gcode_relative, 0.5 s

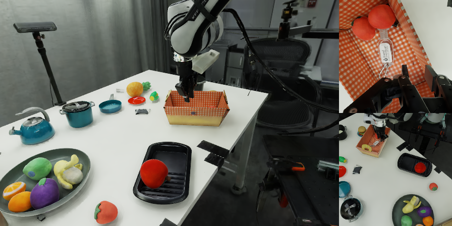R 487 -334 136, -10 -14 -98, 46 87 -17, 31. Camera 461 407 472, 13 -87 -48, -99 -13 -3

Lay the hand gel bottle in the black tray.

G91 G1 X-23.0 Y-41.0 Z-80.2 A6.7 B-3.6 C4.2 S55.5
